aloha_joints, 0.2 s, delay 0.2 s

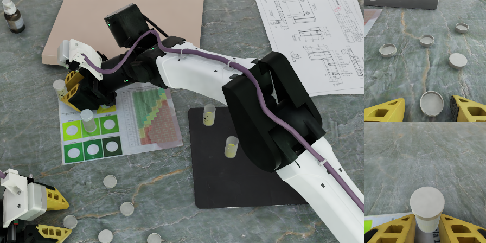R joints 41 160 130 -12 -49 -34, 408 211 13, -12 89 -45, 99 12 -2, 20. L joints 17 89 14 -18 64 93, 161 186 14, 18 -88 -43, -98 -20 0, 41. Camera -112 2 711, 55 -1 -83, 0 -100 1
[0.293, 1.554, 0.253, -0.317, 1.122, 1.631, 0.44, 0.713, 2.788, 2.267, -0.218, -0.848, -0.585, 0.22]

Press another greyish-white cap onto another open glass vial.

[0.293, 1.535, 0.237, -0.320, 1.120, 1.632, 0.00, 0.710, 2.771, 2.277, -0.259, -0.851, -0.584, 0.44]
